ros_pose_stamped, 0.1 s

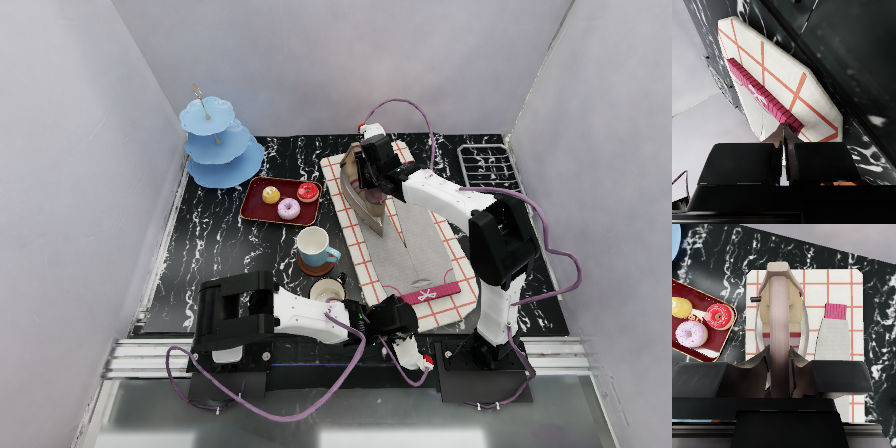R 465 -37 128, 76 22 -61, 27 -96 0, 26. L 119 -111 43, 34 -61 -71, -35 62 -70, 0. Camera -124 33 850, 51 2 -86, 0 -100 -3
right_pose: {position: {x: 0.4650, y: -0.0370, z: 0.1284}, orientation: {x: -0.890, y: -0.123, z: -0.435, w: 0.062}}
right_gripper: {position: 0.0256}
left_pose: {position: {x: 0.1194, y: -0.1114, z: 0.0432}, orientation: {x: -0.233, y: 0.895, z: -0.367, w: 0.096}}
left_gripper: {position: 0.0000}

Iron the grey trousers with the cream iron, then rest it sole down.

right_pose: {position: {x: 0.4206, y: -0.0490, z: 0.1144}, orientation: {x: -0.893, y: -0.130, z: -0.427, w: 0.058}}
right_gripper: {position: 0.0000}
left_pose: {position: {x: 0.1176, y: -0.1104, z: 0.0405}, orientation: {x: -0.234, y: 0.899, z: -0.360, w: 0.091}}
